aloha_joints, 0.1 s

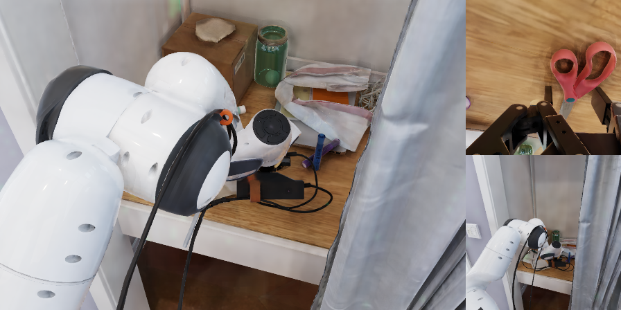R joints -2 47 11 -103 45 171 -74, 716 83 14, 38 27 -88, -57 82 0, 46. Camera 59 -275 877, 56 37 -74, 55 -83 0
[-0.039, 0.819, 0.190, -1.796, 0.778, 2.985, -1.291, 0.52]

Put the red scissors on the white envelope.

[-0.039, 0.819, 0.190, -1.796, 0.778, 2.985, -1.292, 0.47]
